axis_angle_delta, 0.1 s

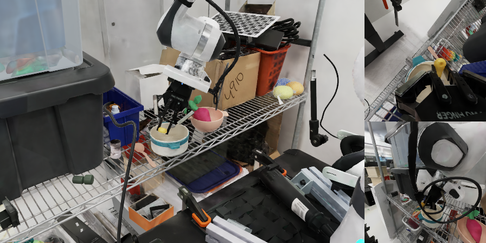R 598 38 91, -8 54 -84, 67 65 35, 25. Camera -100 467 555, 72 -51 -47, -58 -81 0

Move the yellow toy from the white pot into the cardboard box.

position: -0.8 0.6 3.7; rotation: -0.97 -0.15 0.19 7.9; gripper: 0.0
